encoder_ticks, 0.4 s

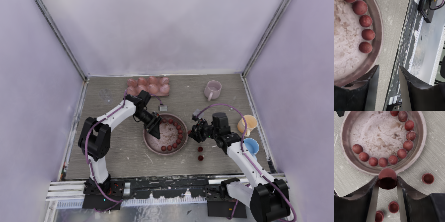R joints 17 68 42 -17 -35 -20, 268 -128 152, 40 73 -55, 83 -55 -12, 30. L joints -25 110 84 -60 55 25, 254 46 139, -31 -76 -58, -64 -28 71, 34. Camera -105 -13 1002, 50 2 -86, 5 -100 0
2242,2817,2526,1857,1650,1821,30,1760,3302,3006,1362,2671,2334,34

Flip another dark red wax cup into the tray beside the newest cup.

2308,2785,2409,2233,1580,1972,23,1832,3286,2968,1426,2878,2166,33
